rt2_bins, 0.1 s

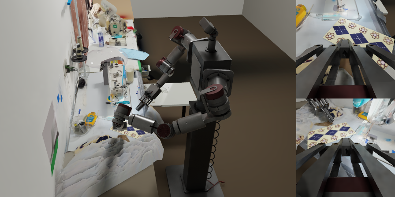R 389 -61 68, 70 44 -56, 53 -85 0, 0. L 509 111 41, -4 -69 -72, -100 5 1, 0. Camera 481 1561 1263, -8 -82 -56, -100 10 0

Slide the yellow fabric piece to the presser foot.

0 128 128 128 128 128 128 255 129 128 128 126 129 126 255
